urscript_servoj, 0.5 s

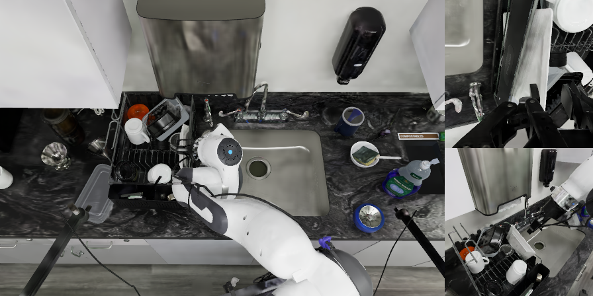R joints 10 0 4 -130 26 164 2, 631 151 281, 52 24 -82, 11 93 35, 32. Camera 95 193 1330, 43 -13 -89, -29 -96 0
servoj([0.1744, 0.0018, 0.0686, -2.2763, 0.4547, 2.8612, 0.0378])
rq_move(164)

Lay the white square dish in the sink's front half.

servoj([0.1859, 0.0326, 0.0695, -2.2523, 0.4645, 2.8664, 0.0435])
rq_move(163)
